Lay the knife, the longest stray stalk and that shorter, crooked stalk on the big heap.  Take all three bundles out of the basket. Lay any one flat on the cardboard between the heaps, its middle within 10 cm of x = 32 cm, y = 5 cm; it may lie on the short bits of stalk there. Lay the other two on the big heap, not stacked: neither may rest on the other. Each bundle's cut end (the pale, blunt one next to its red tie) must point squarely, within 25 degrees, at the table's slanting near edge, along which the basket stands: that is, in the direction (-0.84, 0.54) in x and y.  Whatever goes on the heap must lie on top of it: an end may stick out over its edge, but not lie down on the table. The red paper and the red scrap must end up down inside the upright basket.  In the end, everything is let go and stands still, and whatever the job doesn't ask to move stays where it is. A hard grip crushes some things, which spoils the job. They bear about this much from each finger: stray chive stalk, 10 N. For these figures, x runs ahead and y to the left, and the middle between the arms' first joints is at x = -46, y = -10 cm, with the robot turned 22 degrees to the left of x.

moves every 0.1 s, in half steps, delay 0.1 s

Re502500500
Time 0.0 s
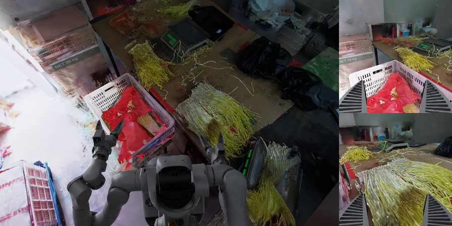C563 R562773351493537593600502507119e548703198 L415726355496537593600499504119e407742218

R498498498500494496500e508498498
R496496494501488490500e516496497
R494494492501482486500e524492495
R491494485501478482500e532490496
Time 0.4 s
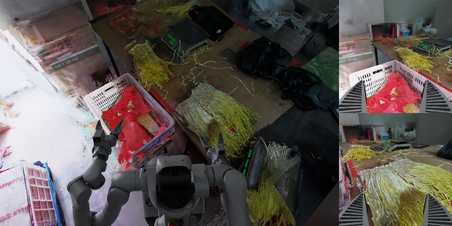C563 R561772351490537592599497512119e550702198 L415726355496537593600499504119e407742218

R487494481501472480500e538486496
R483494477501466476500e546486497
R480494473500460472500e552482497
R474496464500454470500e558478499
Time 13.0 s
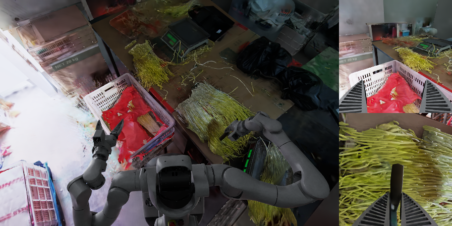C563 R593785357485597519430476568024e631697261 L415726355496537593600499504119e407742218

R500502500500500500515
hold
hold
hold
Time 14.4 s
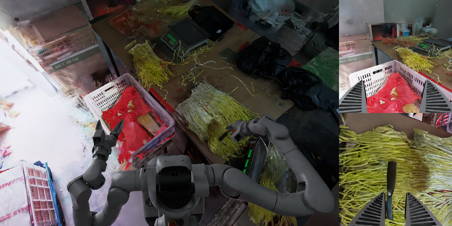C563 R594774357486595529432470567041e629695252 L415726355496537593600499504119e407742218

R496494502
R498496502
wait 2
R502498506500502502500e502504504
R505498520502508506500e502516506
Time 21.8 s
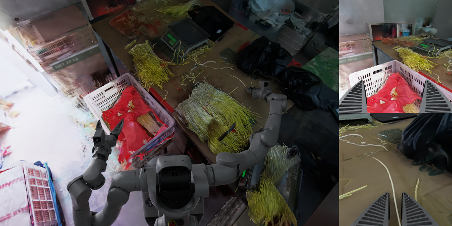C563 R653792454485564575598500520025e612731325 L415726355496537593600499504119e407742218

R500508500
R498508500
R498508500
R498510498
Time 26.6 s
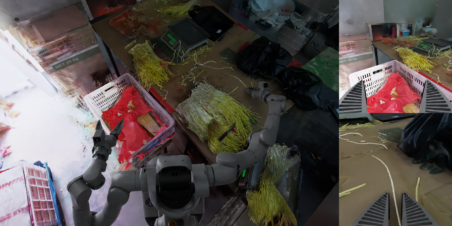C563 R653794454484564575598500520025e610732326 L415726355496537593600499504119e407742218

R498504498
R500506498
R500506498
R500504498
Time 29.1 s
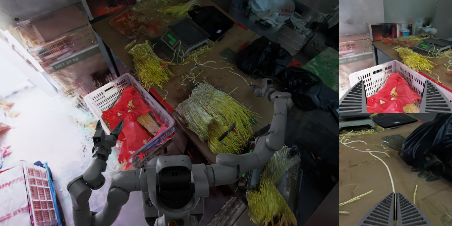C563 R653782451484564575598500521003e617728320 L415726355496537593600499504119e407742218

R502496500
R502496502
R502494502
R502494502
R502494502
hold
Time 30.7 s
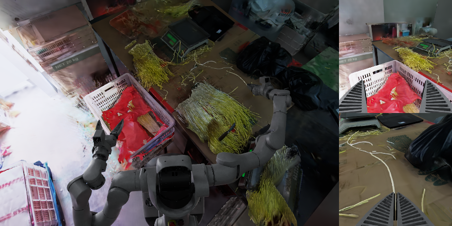C563 R646780453480565573597501525003e617726320 L415726355496537593600499504119e407742218

R429474520500486502500e499480512
R423480514496484504500e499478514
R423474512496484504500e501472516
R423466512498484504500e501470512
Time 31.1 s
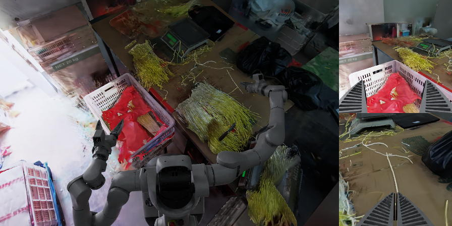C563 R632778455472567569594504535003e617722323 L415726355496537593600499504119e407742218

R422470504496484504500e503470510
R424470498496484504500e504468508
R426472492494484504500e506464506
R431474484492486504500e506462504
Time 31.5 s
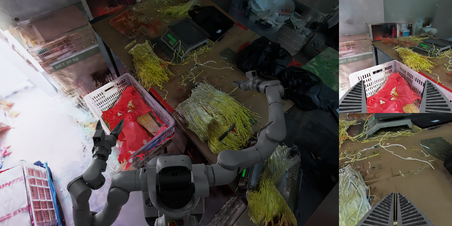C563 R616776454463569562589509545003e618717324 L415726355496537593600499504119e407742218

R435470480494486506500e506462502
R439476473492486506500e508462498
R448478465490488505500e508460496
R450474463490490507500e510460493
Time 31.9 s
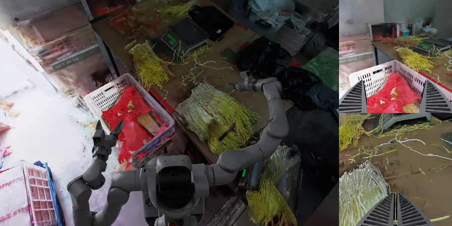C563 R604775447455573552584516552003e619710324 L415726355496537593600499504119e407742218

R456478457490492507500e511462487
R461480452490494507500e513464483
R465484448489494509500e513466481
R469486444487496511500e511466479
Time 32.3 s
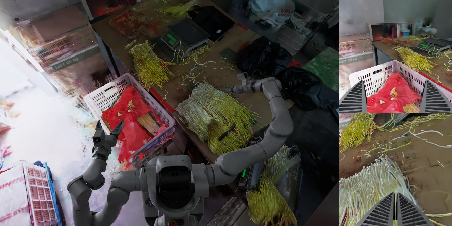C563 R596774437448575542580525554003e621703322 L415726355496537593600499504119e407742218

R473484446489496511500e511468479
R473482444489498511500e511470477
R475486445489500511500e511474475
R475486445489500511500e509476474
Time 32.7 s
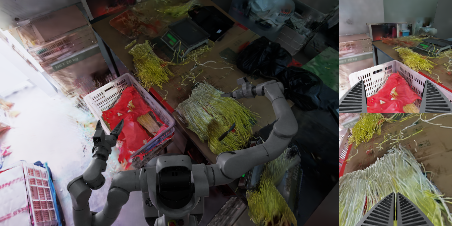C563 R591775424442574533577537552003e623697317 L415726355496537593600499504119e407742218

R477488447489500511500e509480476
R479486449489500511500e507482478
R481490451489500511500e507484478
R483492455491502512500e507488478
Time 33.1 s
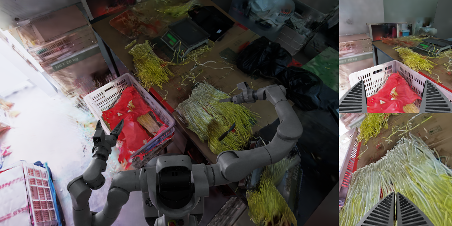C563 R587774412436572527574547547003e625694312 L415726355496537593600499504119e407742218

R482492459491502510500e507490478
R484490465493502510500e505492482
R486494471494500508500e505494484
R487494477496500506500e503496488
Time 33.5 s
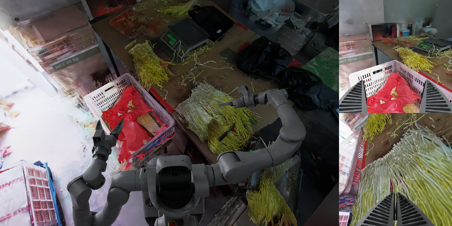C563 R584774404432570524571555543003e626692308 L415726355496537593600499504119e407742218

R489500479496500506500e503496490
R495500488e502498492
R498500496e500498496
hold
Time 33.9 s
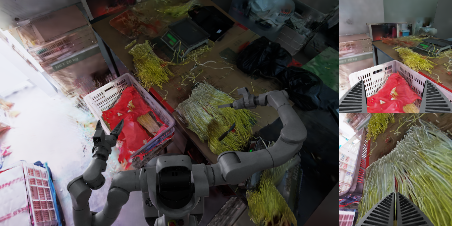C563 R583773401430568522570558542003e627692307 L415726355496537593600499504119e407742218

hold
hold
hold
hold
hold
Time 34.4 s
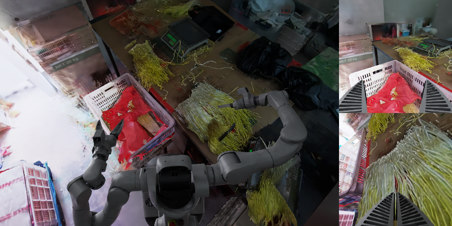C563 R583774401430568522570558542003e627692307 L415726355496537593600499504119e407742218

hold
R500520500
R500540500
R502554498
R500552500
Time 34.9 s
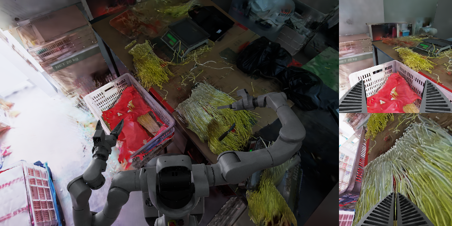C563 R582778400430568522569558542003e627693307 L415726355496537593600499504119e407742218

R500534500500502498517
R502514500500502498517e500514498
R498500500500500500510
R500504496
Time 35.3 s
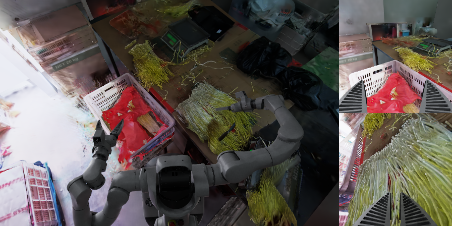C563 R582783401430568523570558542018e626695307 L415726355496537593600499504119e407742218

R502504496
hold
hold
R506470498500500500514
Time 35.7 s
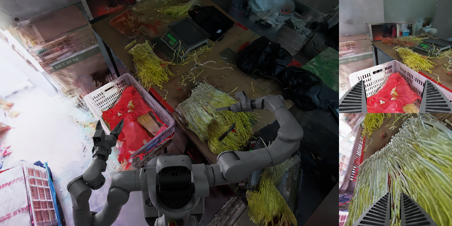C563 R582783401430568522570558542019e626695307 L415726355496537593600499504119e407742218

R512440497500500500514
R512422499500500500520
R510420499500500500514
R506450500502500500508
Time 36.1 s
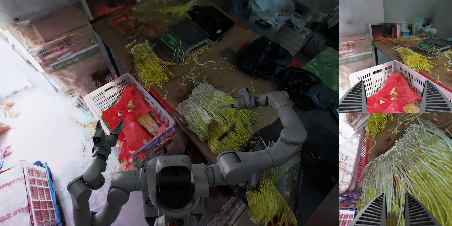C563 R584773400431569522570558542040e627693306 L415726355496537593600499504119e407742218

R504480502
hold
hold
hold
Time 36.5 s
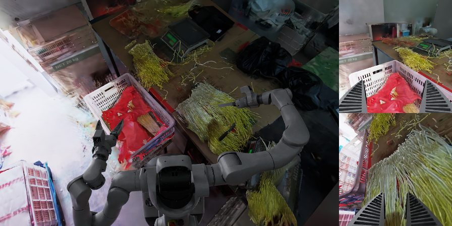C563 R585768400431568523570557542044e627691305 L415726355496537593600499504119e407742218

hold
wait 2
R530514530507506490500e500500506
R603538594520516469500e497500518
R662542645533524454500e494502528
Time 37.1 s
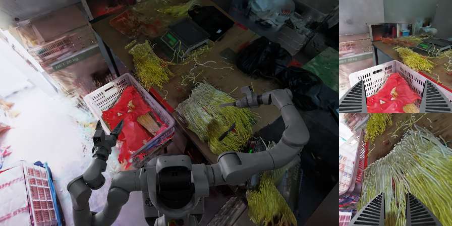C563 R591771405436572527575552541044e627692306 L415726355496537593600499504119e407742218

R641532620528520460500e495504524
R567516554513508481500e497502512
R515500517504500496500
R500496508
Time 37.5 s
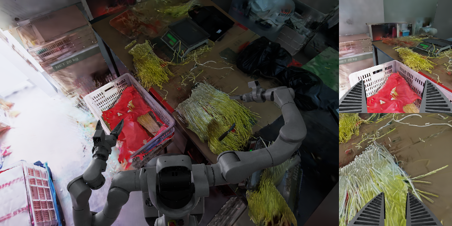C563 R612776422455578543588529539044e626692309 L415726355496537593600499504119e407742218

R500494508
R498494508
R498492508
R498496504
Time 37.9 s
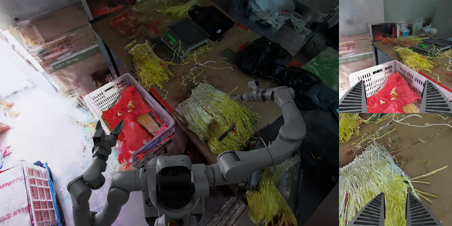C563 R612776422455578543587529539044e626692309 L415726355496537593600499504119e407742218

R498496504
R498498504
hold
hold
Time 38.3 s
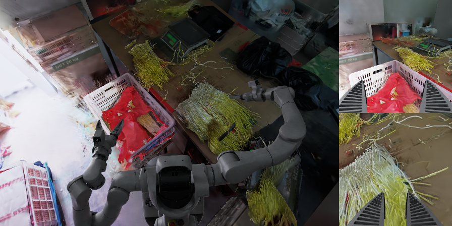C563 R612775423455578544587529539044e626692310 L415726355496537593600499504119e407742218

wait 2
R515504513502504494500e500502500
R552518545509510484500e498504508
R590530573517516475500e495508518
R613534589520518467500e493512522
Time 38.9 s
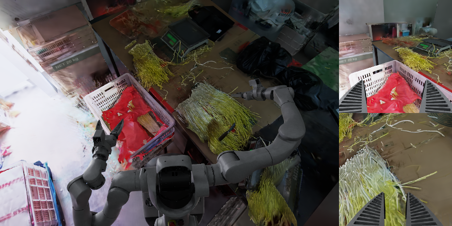C563 R619777430463578550591520536044e625692311 L415726355496537593600499504119e407742218

R606526580520518469500e493514524
R571522550511512481500e495510516
R529514516502506492500e498506508
R506506502
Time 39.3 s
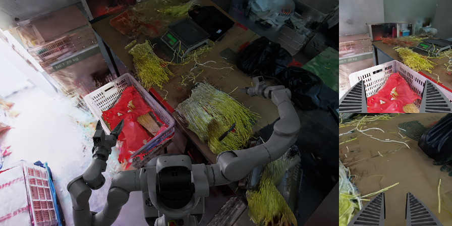C563 R637780444482576562596500527044e624694314 L415726355496537593600499504119e407742218

R498506496
R500506494
R500506494
R500504496
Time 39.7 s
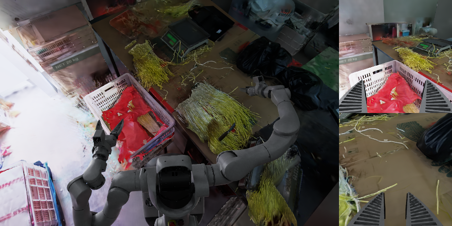C563 R637780444483576562596500527044e624694314 L415726355496537593600499504119e407742218

R500504496
hold
hold
hold
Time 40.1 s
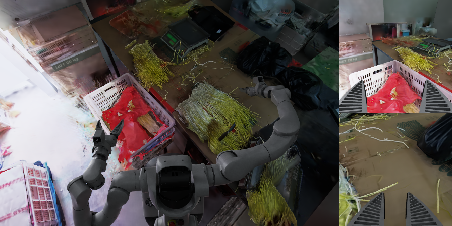C563 R637781444483577562596500527044e624695315 L415726355496537593600499504119e407742218

hold
R497522512500500500494
R495540522500500500494
R493546526
R495534516
R495528514
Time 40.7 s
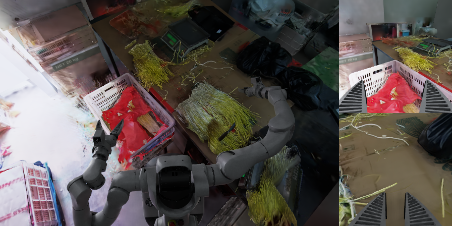C563 R636787447483577562596500526038e622697319 L415726355496537593600499504119e407742218

R495522514
R493520514
R493516512
R495510510
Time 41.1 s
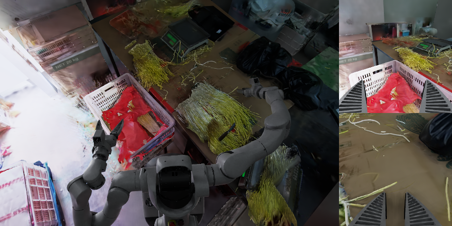C563 R636792449483577561596500526038e621699322 L415726355496537593600499504119e407742218

R495508510
R495506510
R496504508
R496504504
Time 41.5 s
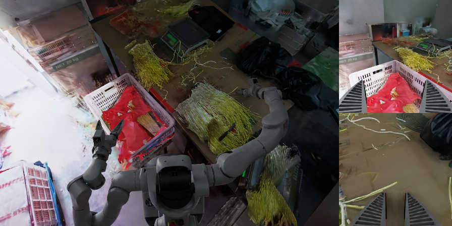C563 R636794450484577561596500526038e620700323 L415726355496537593600499504119e407742218

R496504506
R496506504
R500500500
R500500500
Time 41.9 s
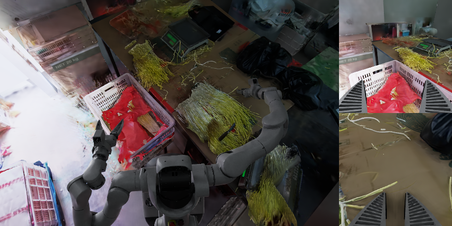C563 R636794449483577561596500527038e620700323 L415726355496537593600499504119e407742218

R502494502
R498490504
R498492502
hold
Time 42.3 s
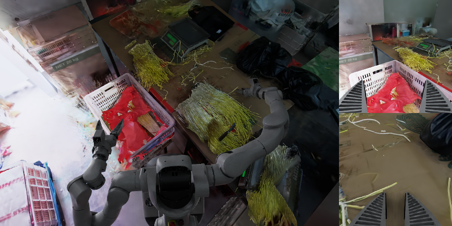C563 R636793450483577562596500527038e621700323 L415726355496537593600499504119e407742218

hold
R500502502
R500504504
R498506506
R494504508
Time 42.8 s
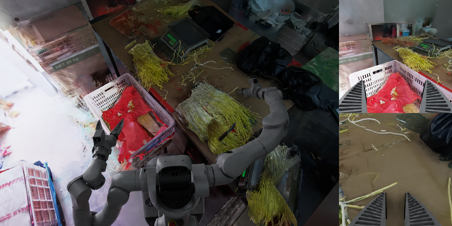C563 R636794450483577562596500527038e620700323 L415726355496537593600499504119e407742218

R494500508
R496498506
R498496504
R498496504
